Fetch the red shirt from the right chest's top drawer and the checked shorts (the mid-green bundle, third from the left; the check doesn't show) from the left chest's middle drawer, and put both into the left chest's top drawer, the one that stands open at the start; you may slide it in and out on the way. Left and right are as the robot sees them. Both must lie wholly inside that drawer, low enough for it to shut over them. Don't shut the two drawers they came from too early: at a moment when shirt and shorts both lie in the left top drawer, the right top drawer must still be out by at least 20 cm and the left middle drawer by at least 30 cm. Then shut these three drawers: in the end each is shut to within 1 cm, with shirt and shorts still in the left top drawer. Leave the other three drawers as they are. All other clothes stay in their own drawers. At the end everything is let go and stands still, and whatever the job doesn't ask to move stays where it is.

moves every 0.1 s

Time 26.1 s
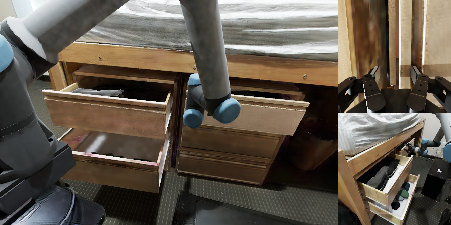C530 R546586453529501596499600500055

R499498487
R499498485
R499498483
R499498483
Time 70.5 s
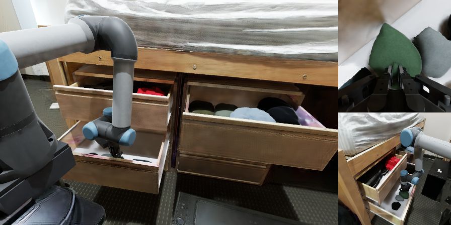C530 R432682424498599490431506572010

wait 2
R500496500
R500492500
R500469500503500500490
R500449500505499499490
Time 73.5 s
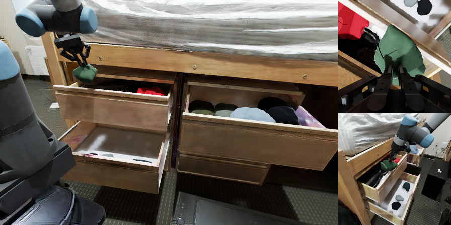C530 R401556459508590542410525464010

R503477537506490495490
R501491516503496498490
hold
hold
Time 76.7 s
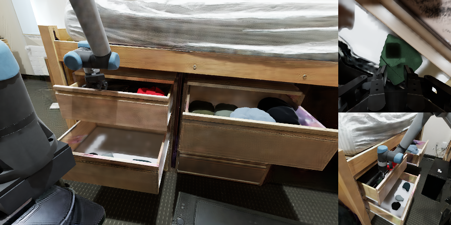C530 R403612475501600506412504453030

hold
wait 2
R500489500502501500500
R500477499505501499500
R500458497509503499500
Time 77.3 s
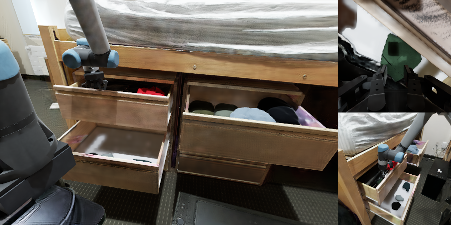C530 R403607475502599510411506454030

R499447495512503499500
R497441489514507500500
R495443484514510500500
R492449475513514502500
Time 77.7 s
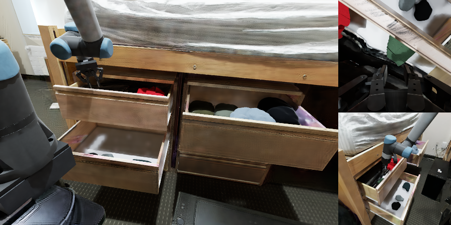C530 R402588471504597526408514464030

R490452471512515503500
R488459463511516505500
R487463460510517505500
R486466456509517506500
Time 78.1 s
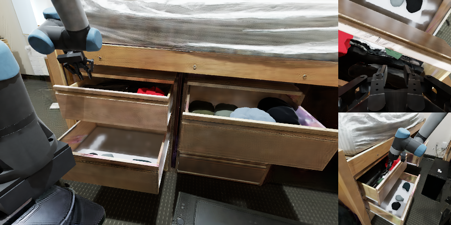C530 R398574458506593537402512486030

R486466457508517506500
R486466456508517507500
R486466456508517507500
R491478471506511504500
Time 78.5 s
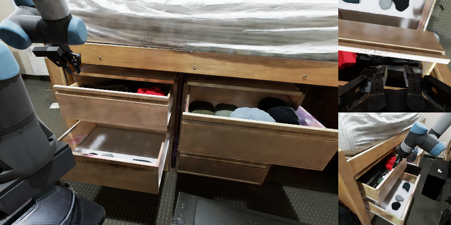C530 R393562443508589545400505507030

R495490487503505501500
hold
R498499499
hold
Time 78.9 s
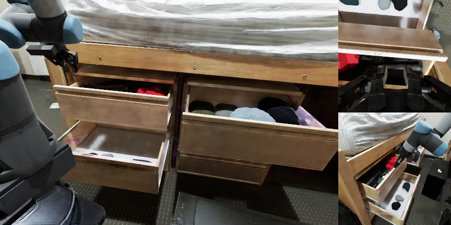C530 R392561442509588546401504510030

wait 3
R500504501
R500518507500501501500
R499537513501502501500
R499556517501503502500
R499569515502503502500
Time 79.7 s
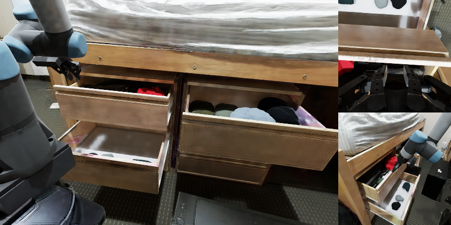C530 R392575446508588547401503512030

R499576510501503502500
R500578503501503501500
R500572497501503501500
R500559493501503501500
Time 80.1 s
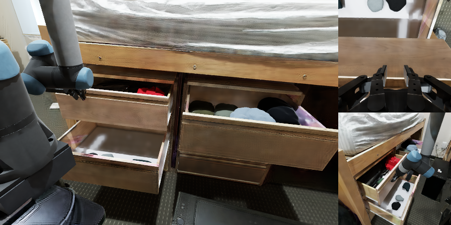C530 R392601447509587549401501516030

R500538493
R500518496
R500505499
hold
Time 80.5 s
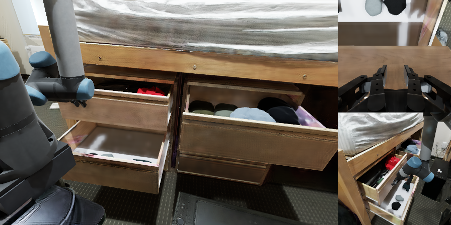C530 R391608446509587549401500517030

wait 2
R501501506
R502501512
R502501511
R502500508
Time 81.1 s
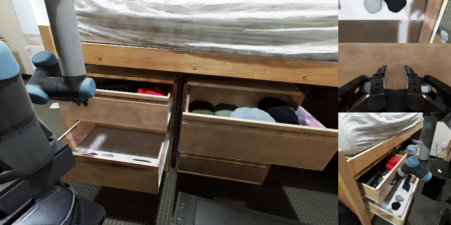C530 R392608449509587549401501517030

R501500507
R502500509
R502500509
R502500508
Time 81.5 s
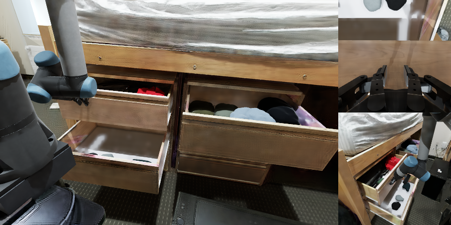C530 R392608451509587549401501517030

R502500509
R503500512
R503499515
R503499514
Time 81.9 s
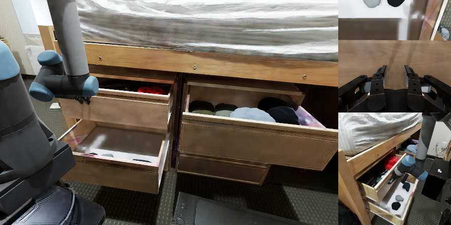C530 R393608455509587549401501517030

R503500515501500500500
R503500516502500500500
R503500518503500500500
R502500517
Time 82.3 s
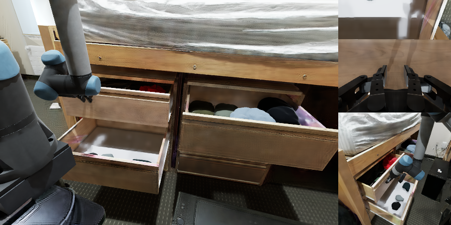C530 R394608461509586551401500517030

R502501517502500500500
R502501517502500500500
R503501512
R503501512502500500500
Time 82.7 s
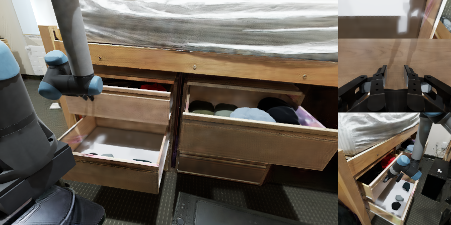C530 R394608466509584553401500517030

R502501514
R502502517502500500500
R502502517502500499500
R503502516503500499500
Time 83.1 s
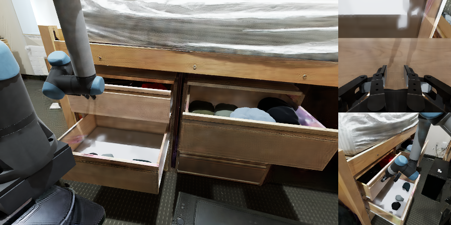C530 R395608472510583555401500517030

R503501517
R502501512
R502501512501500500500
R502502513502500500500
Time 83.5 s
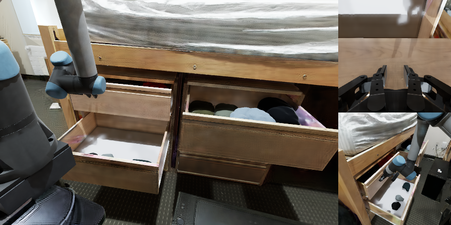C530 R395608477510582557401500517030

R502502517
R502502517502500500500
R503502517502500500500
R503502516503500500500
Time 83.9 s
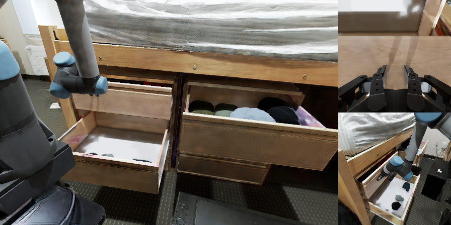C530 R396608483510580559401500517030

R503502512
R502502511
R503502513501500499500
R503502517502500499500
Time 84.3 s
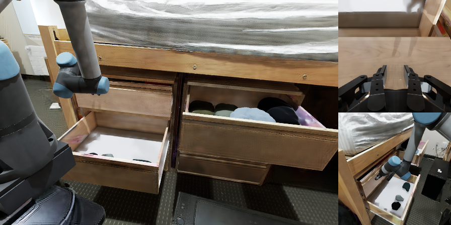C530 R396608488511579561401500517030

R503502517
R502502516502500500500
R502502515
R502502511502500500500
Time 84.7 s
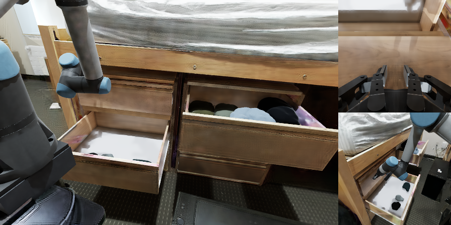C530 R397608493511577563401500517030

R500489489
R498477468
R498479470
R499489488
